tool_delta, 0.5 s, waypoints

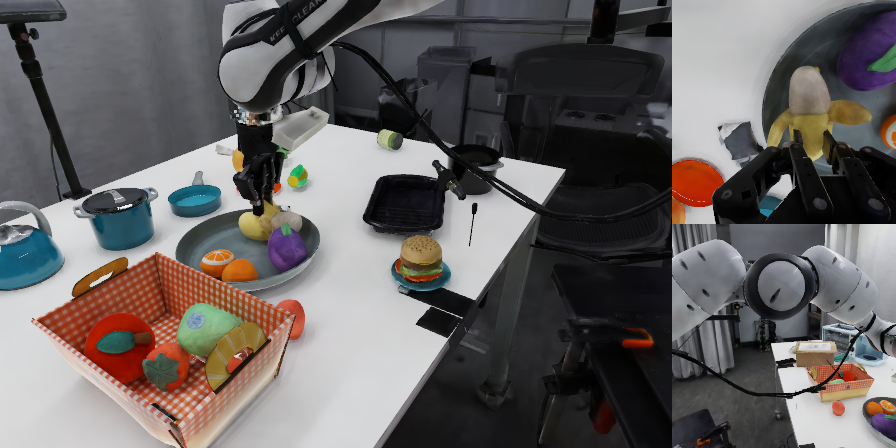R -145 387 756, -5 100 3, -39 1 -92, 26. Camera 458, -1 49 87, 100 3 0

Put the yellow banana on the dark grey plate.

R502501499500501500540
